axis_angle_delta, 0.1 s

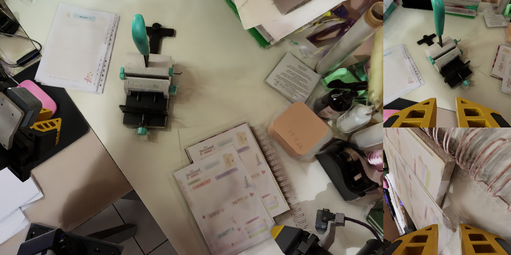R 145 -192 20, 33 71 -62, -29 -55 -78, 15. L 234 250 253, 73 -37 -58, -45 -89 1, 13. Camera 156 4 758, 23 5 -97, 23 -97 0

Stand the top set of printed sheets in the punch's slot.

right position: 0.3 -0.2 0.1; rotation: -0.15 -0.88 -0.45 0.5; gripper: 1.5
left position: 0.0 0.0 0.0; rotation: -0.18 -0.86 -0.47 0.1; gripper: 1.3
